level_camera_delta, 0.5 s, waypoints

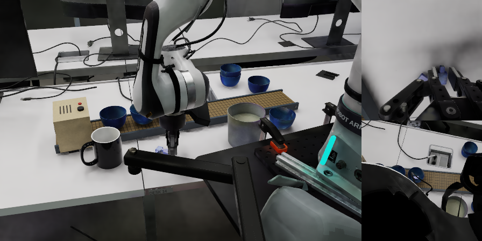R -26 650 819, -1 100 0, 2 0 -100, 24. Camera 667, 0 54 84, 100 0 0

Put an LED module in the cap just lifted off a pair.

R500500500500499500476
